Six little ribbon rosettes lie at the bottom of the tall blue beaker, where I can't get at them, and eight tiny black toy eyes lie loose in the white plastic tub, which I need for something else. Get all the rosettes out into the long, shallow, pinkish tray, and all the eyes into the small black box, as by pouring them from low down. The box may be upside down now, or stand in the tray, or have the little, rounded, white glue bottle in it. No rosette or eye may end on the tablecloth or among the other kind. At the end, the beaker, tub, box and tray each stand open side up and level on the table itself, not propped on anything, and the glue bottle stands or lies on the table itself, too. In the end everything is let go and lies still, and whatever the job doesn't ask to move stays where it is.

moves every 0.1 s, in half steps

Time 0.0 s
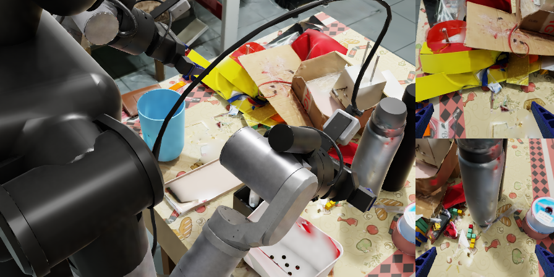C545 R559671400556558558572501430104e480666329 L493672486571560538548499412103e401666432

R483492499494502508500 L487480504511500488500
R465486496488504514500 L473460508523498479500
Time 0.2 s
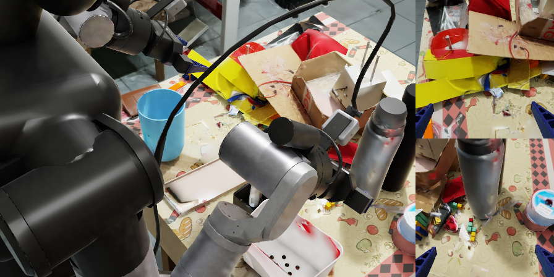C545 R557671399555562556571501429104e482666330 L493670486573556540547501412103e398667430

R461474503488502514500e565484516 L454462505524498476500e389486464
R461476503486502515500e577478513 L446468499524500474500e366470469
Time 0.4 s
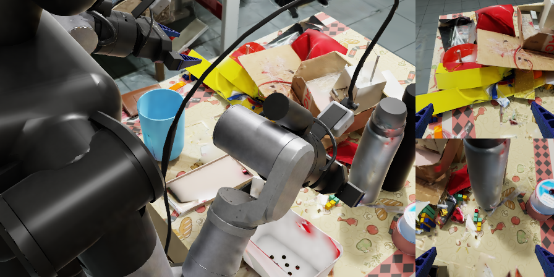C545 R552669399551569551569502428104e490663332 L487664488579541546548505413103e384665425

R465476500483502513500 L436482496523506479500
R463478503486502515500 L435488492521510479500
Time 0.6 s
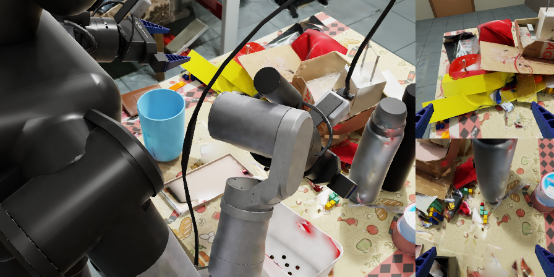C545 R548666400547574549568505427104e504656327 L481661486584529546546508412103e370659421

R467486489479502515500e682350423 L428494496523510481500
R469486488477502515500e636354468 L423504494521510481500
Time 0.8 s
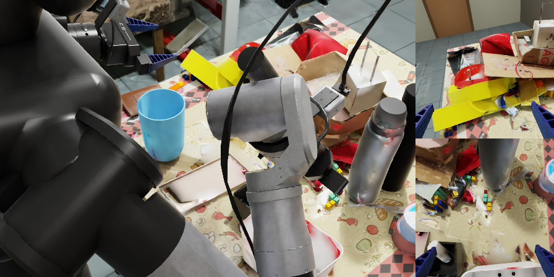C545 R543665399542580543567504426104e520643320 L474659486588517545543513411103e358651419

R489488493485502506500 L449512496512506490500
R489490499491502505500 L451520490511506495500
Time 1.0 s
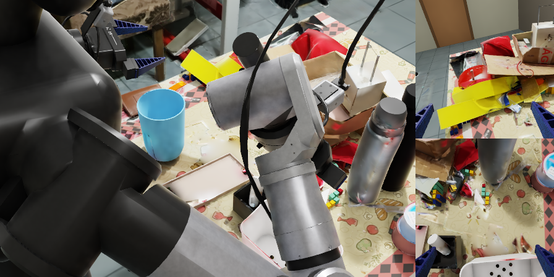C545 R542664399540583539566503425104e527634321 L469660485589511543542516410103e350643420

R479492498489502512500e539436513 L440510482519510486500
R487488500490502507500e535438513 L444524486512508492500
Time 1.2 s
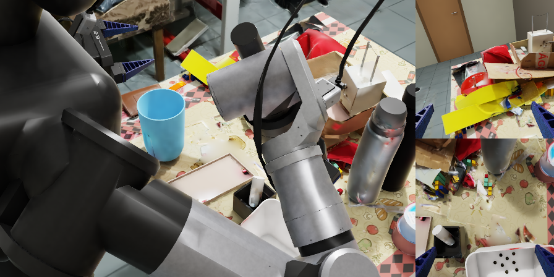C545 R539663398537586535566503425104e530629322 L463660483591503541539519410103e344634424

R491490498490502507500 L449532482511510495500
R483492499489502512500 L444530473514514492500
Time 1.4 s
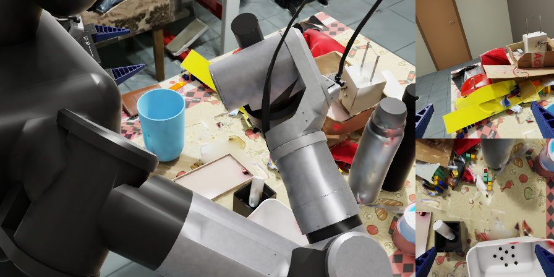C545 R537662398533589531565502424104e533624324 L458662481593498537536523410103e341629428

R485490500490504509500e520454517 L441540472511514495500
R489490499490504509500e519454513 L455546468508516500500
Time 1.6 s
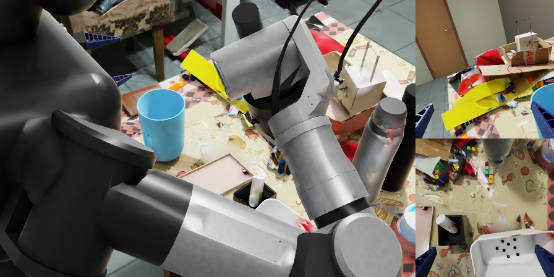C545 R536662398530591528564502423104e534620326 L453666478595494531531526409103e340626431

R489492497490502509500 L463554461505518503500
R489492499490502509500 L470552461503518503500
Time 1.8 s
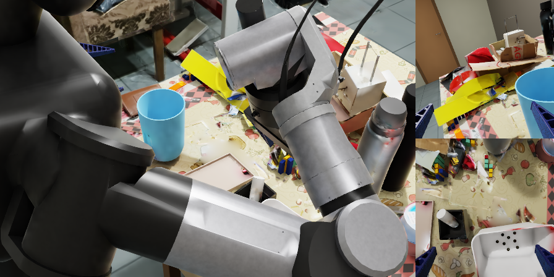C545 R534661398527593524564501423104e536617328 L449671473597494524525528407103e340625434

R487494500489504512500e510464518 L484556461498518509500
R489494499489504512500e511460517 L496558457493518512500
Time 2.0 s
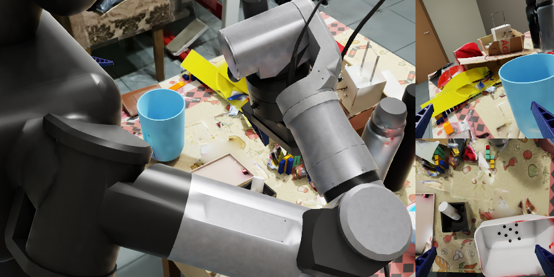C545 R533661398524595521563502422104e536614329 L448675470598497520520528406103e341625436

R495494497490504509500 L501552460493518511500
R496494499489504512500 L508548464489518514500
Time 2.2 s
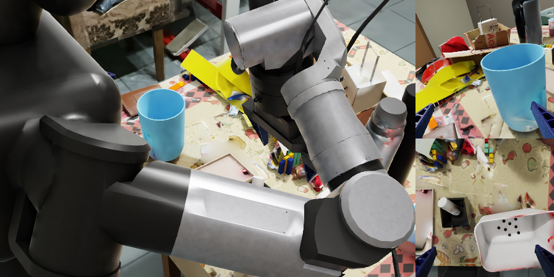C545 R532660397520596517562501421104e537612331 L448681466599501513512526404103e342625438

R494496500489504512500 L514544469486516517500
R496496501490502509500e505462511 L513534473487514512500
